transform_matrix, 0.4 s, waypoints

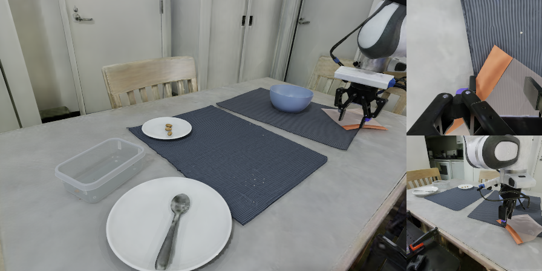R 419 -338 19, 0 -2 -100, 100 0 0, 60. Camera 194 504 324, 66 -59 -47, -65 -76 5
matrix: 0.001 1.000 -0.003 0.419 1.000 -0.001 -0.018 -0.338 -0.018 -0.003 -1.000 0.019; gripper: 0.060

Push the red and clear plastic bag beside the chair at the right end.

matrix: -0.009 1.000 0.003 0.426 1.000 0.009 -0.001 -0.390 -0.001 0.003 -1.000 0.031
